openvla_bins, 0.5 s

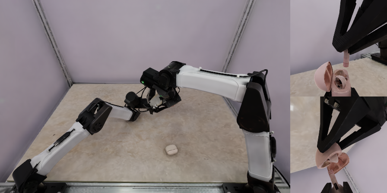R 125 2 689, 31 16 94, -46 -84 30, 13. L 116 39 745, 92 0 -39, -28 69 -67, 20. Camera 642, -1 -77 -64

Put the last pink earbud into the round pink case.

128 129 128 128 128 129 29 128 127 127 129 128 128 38
